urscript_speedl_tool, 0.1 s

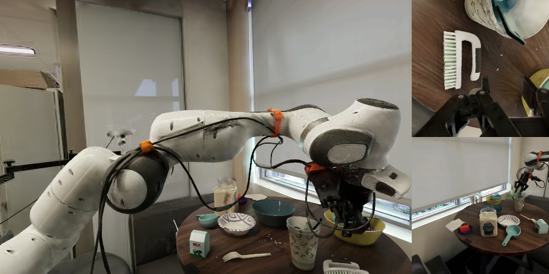R 360 282 527, 7 92 38, 19 -39 90, 42. Camera 416, 0 5 100, 100 4 0

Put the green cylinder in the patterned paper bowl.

speedl(in_tool([0.079, 0.111, -0.083, 0.28, -0.08, -0.09]), a=5)
rq_move(134)
